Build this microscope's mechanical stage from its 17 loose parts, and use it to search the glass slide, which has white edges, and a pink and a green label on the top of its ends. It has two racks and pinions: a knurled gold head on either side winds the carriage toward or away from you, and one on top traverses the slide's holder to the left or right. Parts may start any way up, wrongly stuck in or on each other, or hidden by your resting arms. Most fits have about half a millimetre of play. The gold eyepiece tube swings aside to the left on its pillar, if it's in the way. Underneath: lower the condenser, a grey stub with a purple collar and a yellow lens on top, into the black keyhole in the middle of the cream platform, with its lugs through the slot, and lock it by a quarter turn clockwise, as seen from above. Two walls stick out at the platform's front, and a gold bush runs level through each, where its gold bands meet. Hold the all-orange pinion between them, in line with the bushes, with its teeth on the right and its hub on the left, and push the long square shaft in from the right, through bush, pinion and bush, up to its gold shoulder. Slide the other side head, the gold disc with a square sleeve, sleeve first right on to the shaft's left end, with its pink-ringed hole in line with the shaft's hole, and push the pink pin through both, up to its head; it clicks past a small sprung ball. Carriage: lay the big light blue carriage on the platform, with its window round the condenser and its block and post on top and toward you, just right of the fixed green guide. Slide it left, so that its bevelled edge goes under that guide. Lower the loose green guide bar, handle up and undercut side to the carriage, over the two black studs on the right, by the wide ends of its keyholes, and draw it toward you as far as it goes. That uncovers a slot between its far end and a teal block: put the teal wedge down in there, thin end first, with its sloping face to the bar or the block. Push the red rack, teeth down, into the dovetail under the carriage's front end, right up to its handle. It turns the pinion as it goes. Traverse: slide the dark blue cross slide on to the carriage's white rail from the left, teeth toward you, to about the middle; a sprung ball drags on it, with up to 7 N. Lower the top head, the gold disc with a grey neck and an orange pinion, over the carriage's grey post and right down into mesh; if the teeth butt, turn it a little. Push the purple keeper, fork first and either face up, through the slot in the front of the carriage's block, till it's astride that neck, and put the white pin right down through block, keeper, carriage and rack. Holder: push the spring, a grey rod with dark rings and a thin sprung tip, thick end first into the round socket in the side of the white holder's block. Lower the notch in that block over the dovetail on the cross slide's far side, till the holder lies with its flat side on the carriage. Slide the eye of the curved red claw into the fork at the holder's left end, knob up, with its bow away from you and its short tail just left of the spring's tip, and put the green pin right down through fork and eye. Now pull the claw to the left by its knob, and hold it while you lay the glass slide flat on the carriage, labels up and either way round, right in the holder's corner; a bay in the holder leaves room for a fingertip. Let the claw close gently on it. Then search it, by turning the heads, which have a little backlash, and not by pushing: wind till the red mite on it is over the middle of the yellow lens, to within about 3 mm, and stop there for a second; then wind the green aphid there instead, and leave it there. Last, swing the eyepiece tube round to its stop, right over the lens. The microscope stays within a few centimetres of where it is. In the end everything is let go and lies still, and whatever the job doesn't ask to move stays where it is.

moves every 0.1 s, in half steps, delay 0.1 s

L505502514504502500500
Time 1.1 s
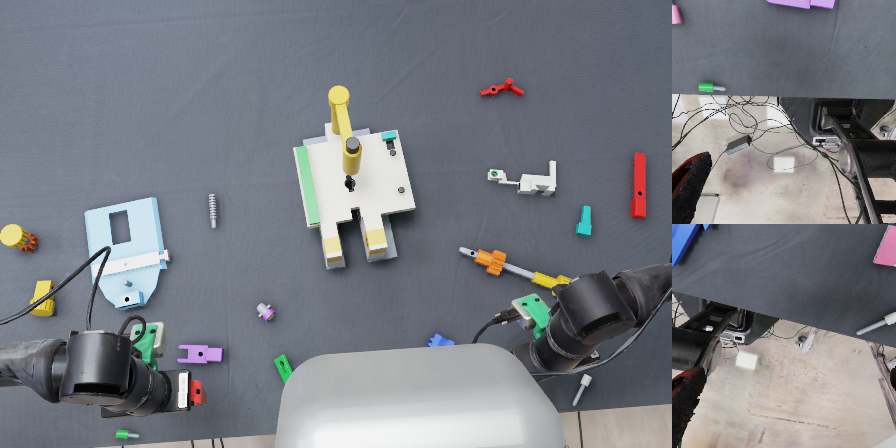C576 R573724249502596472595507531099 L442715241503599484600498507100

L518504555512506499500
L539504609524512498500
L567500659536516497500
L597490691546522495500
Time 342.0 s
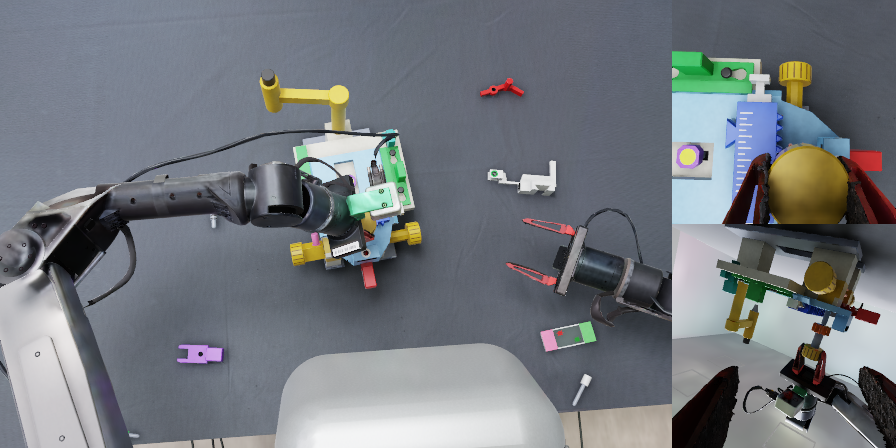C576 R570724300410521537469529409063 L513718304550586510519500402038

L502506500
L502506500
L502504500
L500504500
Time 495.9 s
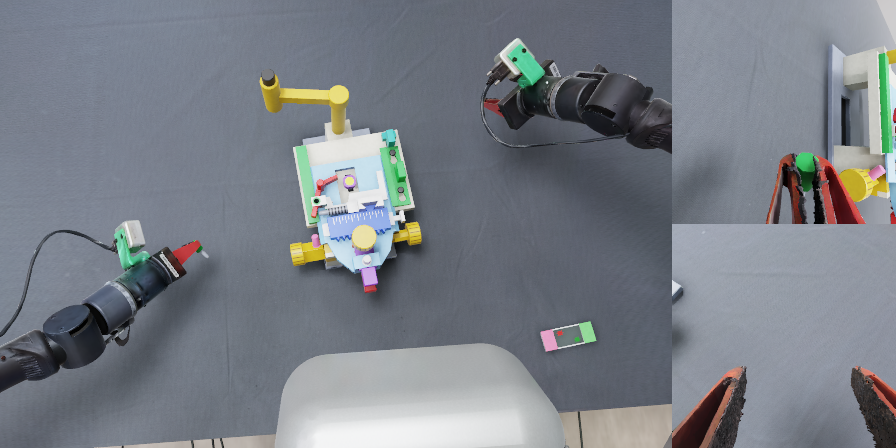C576 R565720361461576552574493567055 L447733305555552565567425504011

L645408570579578514490
L637422546575576519490
L624436527571572521490
L609452514563566520490
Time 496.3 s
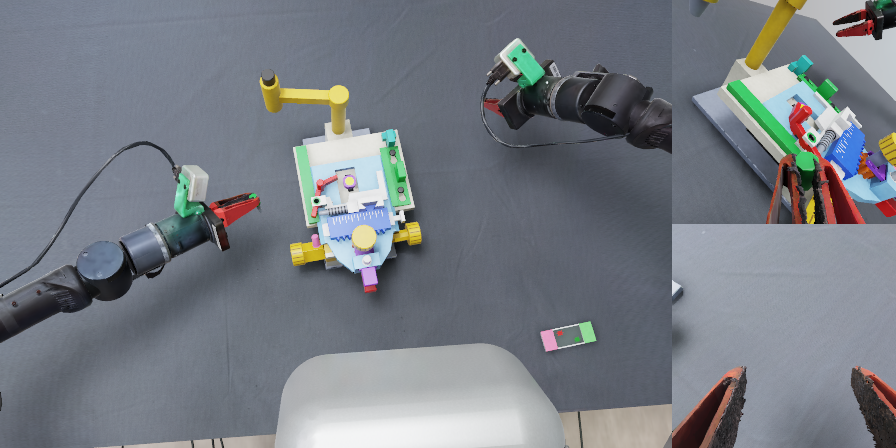C576 R565720361461576552574493567055 L472717316583528549556451433011

L592468506555558522490
L574480503547550521490
L556488502539540519490
L540494501527528514490
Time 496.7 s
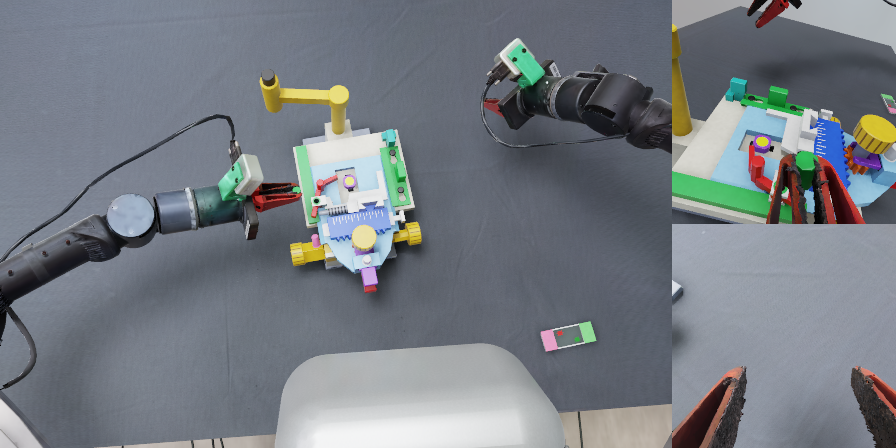C576 R565720361461576552574493567055 L488712316593528524529488405011

L526498502516518507490
L512500501508508503490
L504502502
hold
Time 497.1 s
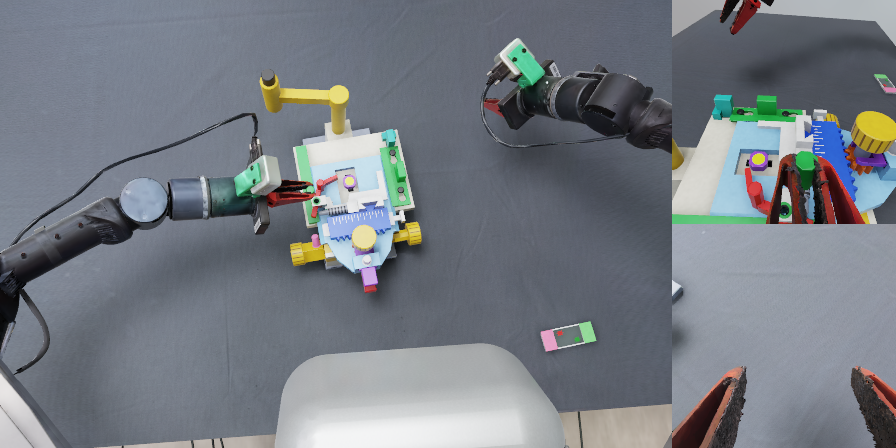C576 R565720361461576552574493567055 L492712316594530518519499402011

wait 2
L504516504
L507546511500502498490
L513572511498502494490
L516572503494500494490
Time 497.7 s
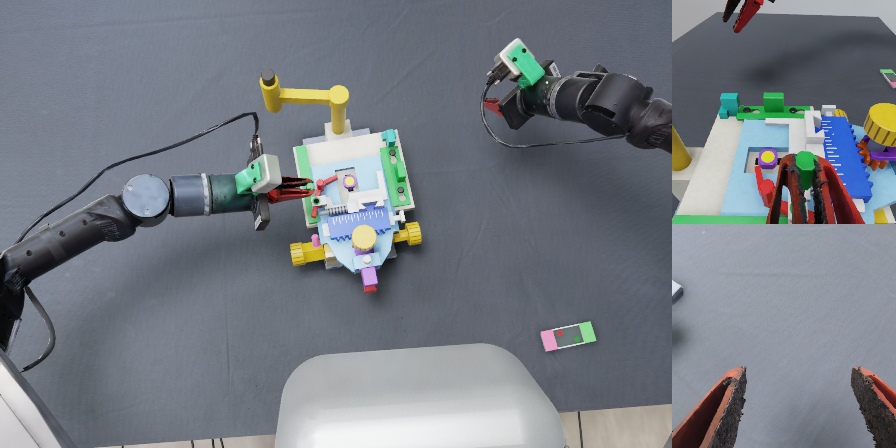C576 R565720361461576552574493567055 L492716318594529518518502402011

L515542493492500495490
L509516493
L502504496
hold
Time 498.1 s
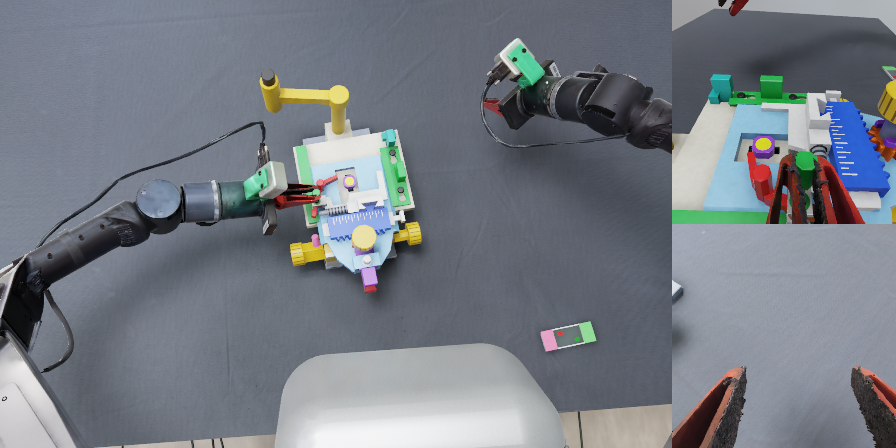C576 R565720361461576552574493567055 L493723318595527517518499402011

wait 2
L500506498
L500508498
L500510498
L500510496
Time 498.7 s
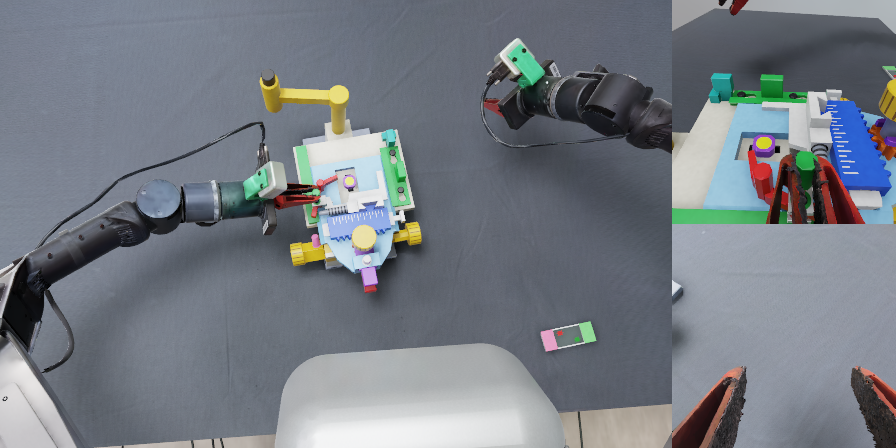C576 R565720361461576552574493567055 L493723318595527517518499402011

L500508498
L500508498
L500508500
L500508500
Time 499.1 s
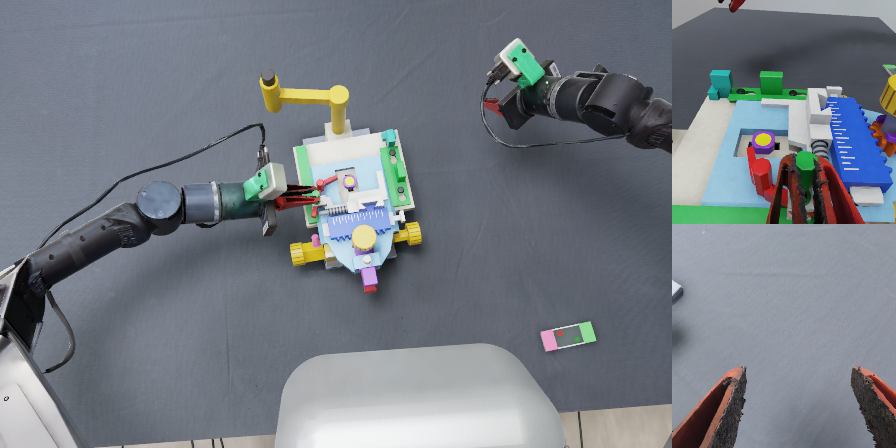C576 R565720361461576552574493567055 L493724318595527517518499402011

L500508498
L500508498
L500510498
L500510498
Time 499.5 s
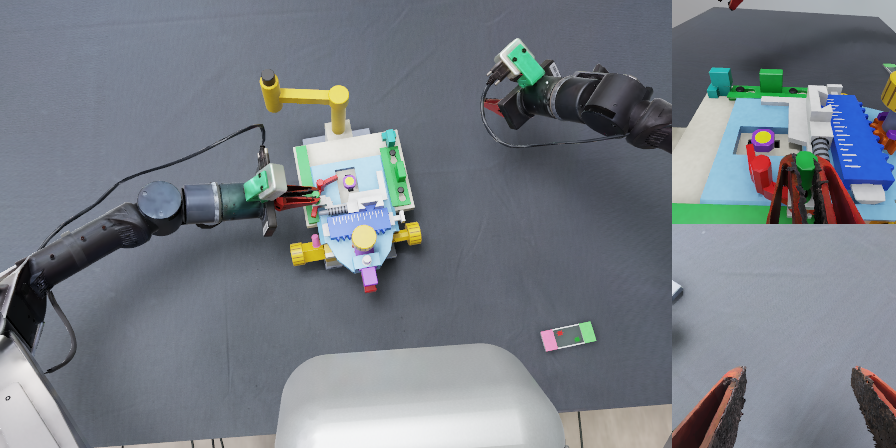C576 R565720361461576552574493567055 L493725318595527517518499402011

L500510500
L500510500
L500510500
L500508500
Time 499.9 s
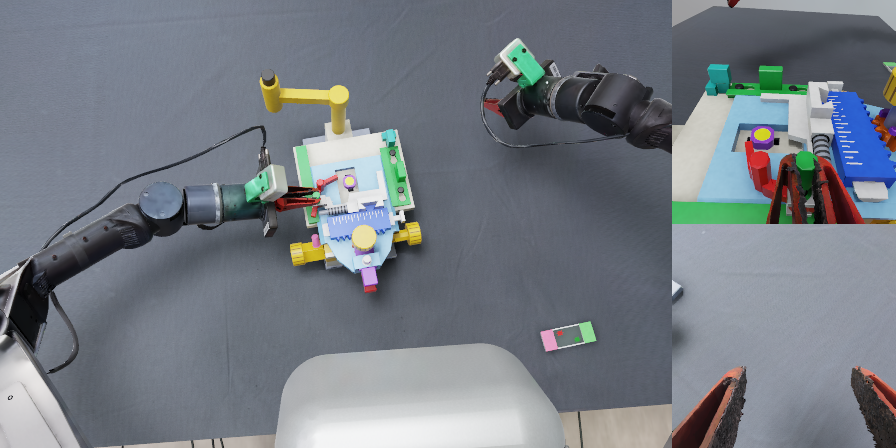C576 R565720361461576552574493567055 L493726318595527517518499402011

L500506498
L500504498
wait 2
L498504500500500498506
L498506500
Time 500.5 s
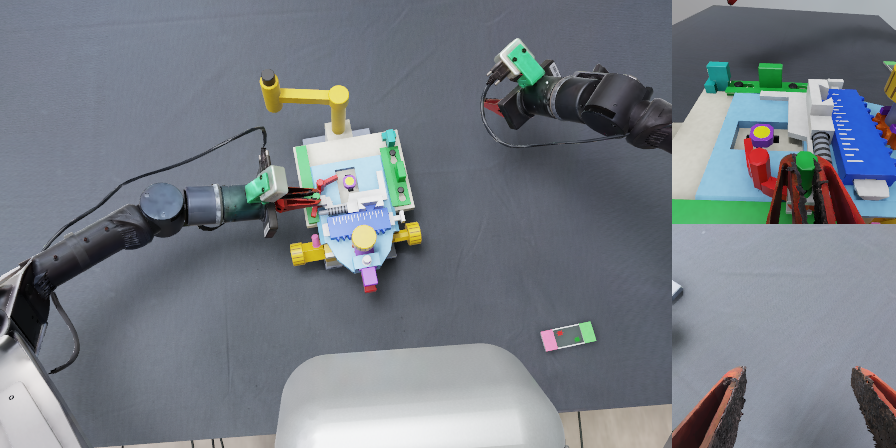C576 R565720361461576552574493567055 L493727318595527517518499402011

L500508500
L500506500
L500504500
L500504500
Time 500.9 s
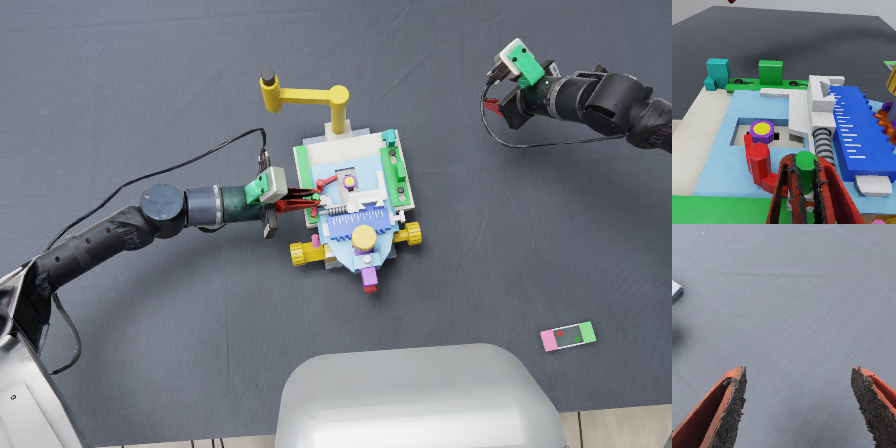C576 R565720361461576552574493567055 L493728318595527517518499402011

L500506500
L500506502500500502500
L500506502
hold
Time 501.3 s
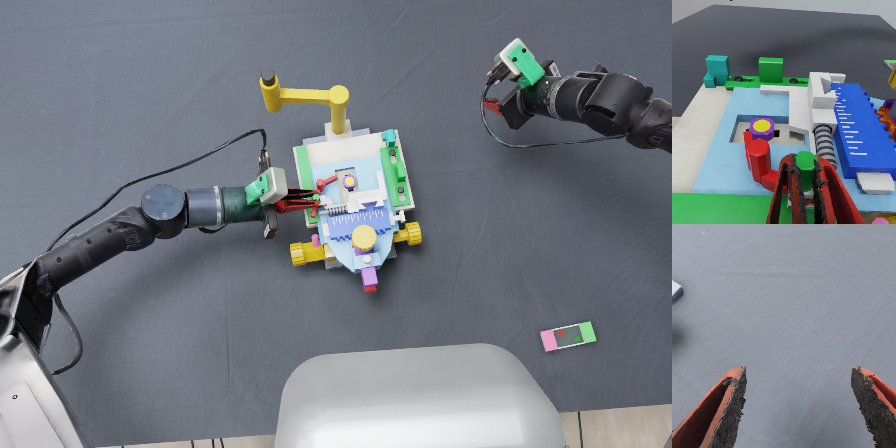C576 R565720361461576552574493567055 L493729318595527517518498402011

hold
hold
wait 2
L498502500500500500514
L498502500500500500508
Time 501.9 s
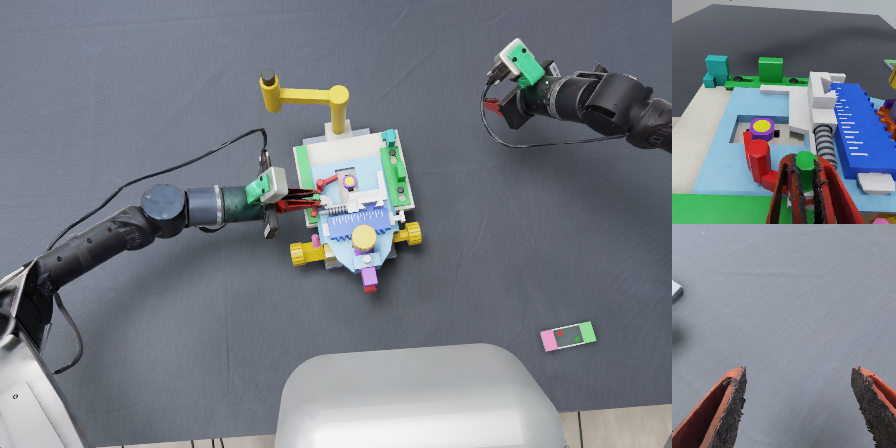C576 R565720361461576552574493567055 L493729318595527517518498402013

hold
hold
hold
hold
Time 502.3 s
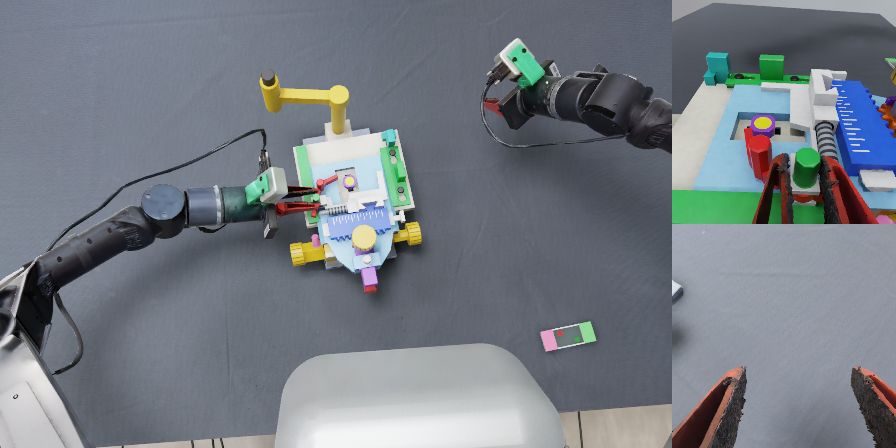C576 R565720361461576552574493567055 L493729318595527517518498402020

hold
L490494497
L478490496
L470488496
L468488498
L472486498
L476486498
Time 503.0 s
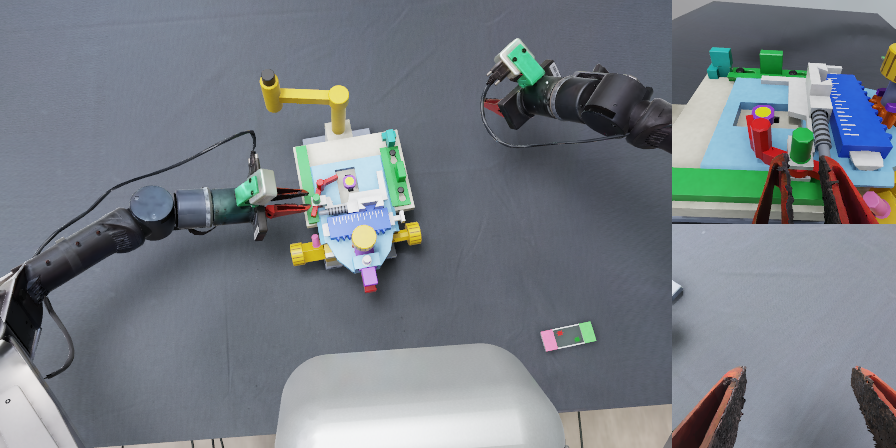C576 R565720361461576552574493567055 L489729317595527517518498402020

L478478498
L480472499
L482468499
L486466501
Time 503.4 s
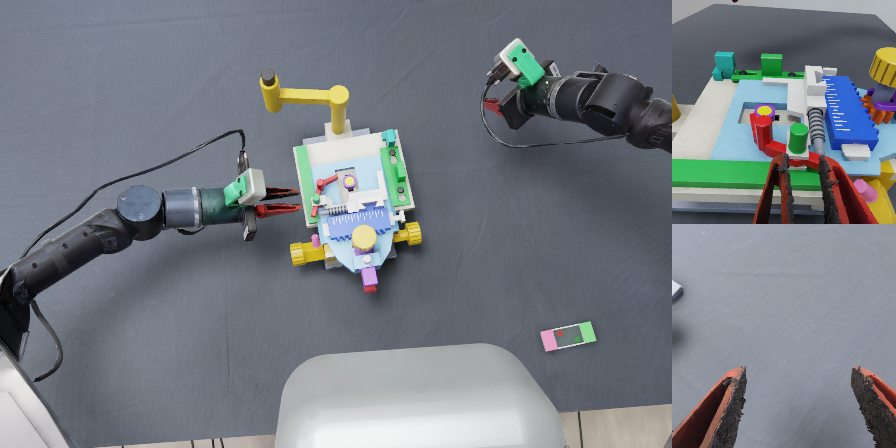C576 R565720361461576552574493567055 L485725316595527517518498402020

L494462502
L498460502
L498470502
L496484504
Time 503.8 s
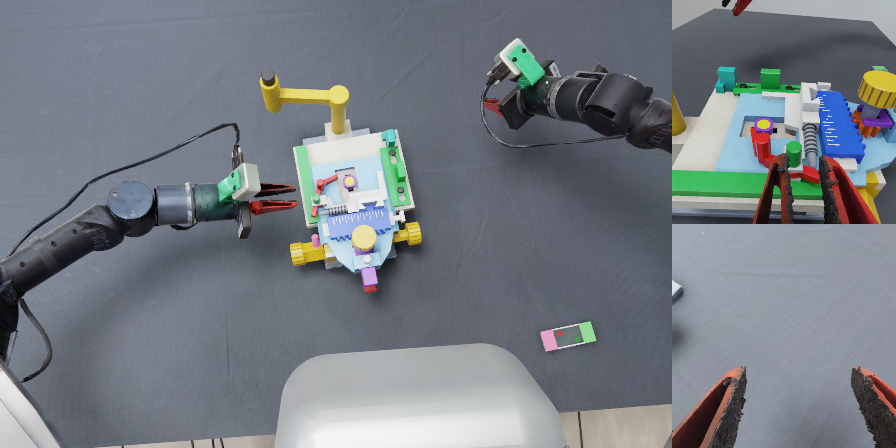C576 R565720361461576552574493567055 L485720316595527516517497402020

L496492504
L498494502
L498494502
L500496502
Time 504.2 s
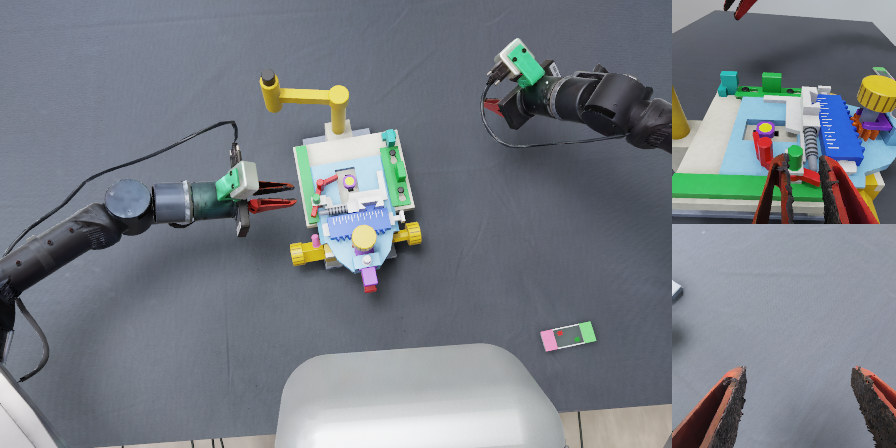C576 R565720361461576552574493567055 L484718316595527516518498402020

hold
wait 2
L469510516500492504500
L390532555499474512500
L287554587496452522500
